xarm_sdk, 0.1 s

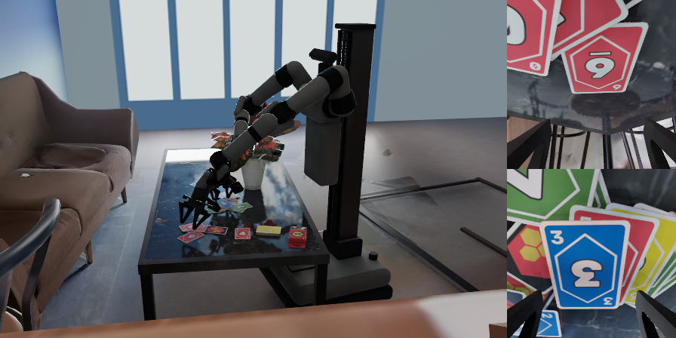R 423 -45 32, 6 -13 -99, 92 39 0, 70. L 615 186 56, 48 24 -85, -43 90 1, 68. Camera 924 1693 820, -33 -88 -34, -94 35 0
right.set_servo_cartesian([423.3, -45.3, 32.3, -179.9, 8.4, 113.2])
right.set_gripper_position(664)
left.set_servo_cartesian([614.5, 186.5, 56.0, 179.2, 32.1, -155.0])
left.set_gripper_position(642)

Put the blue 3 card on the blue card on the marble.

right.set_servo_cartesian([422.5, -44.1, 28.5, -179.8, 8.4, 113.6])
right.set_gripper_position(681)
left.set_servo_cartesian([614.5, 186.5, 56.0, 179.2, 32.2, -154.9])
left.set_gripper_position(646)
